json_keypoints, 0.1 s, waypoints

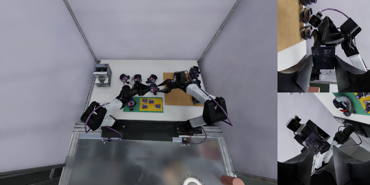R 272 -54 195, 15 85 -50, -69 -27 -67, 37. L 260 26 212, 60 -80 -7, 2 -8 100, 40. Camera -182 57 966, 47 5 -88, 4 -100 -3
{"right": {"points": [253.5, -155.8, 255.0, 291.6, -45.9, 213.9, 252.1, -61.6, 175.5]}, "left": {"points": [188.3, 121.2, 221.0, 261.0, 23.3, 242.1, 259.8, 28.0, 182.0]}}

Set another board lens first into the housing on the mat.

{"right": {"points": [245.9, -143.8, 273.1, 283.0, -35.8, 222.3, 252.7, -72.0, 171.0]}, "left": {"points": [175.3, 141.1, 211.8, 252.6, 47.8, 194.6, 245.6, 62.7, 149.6]}}
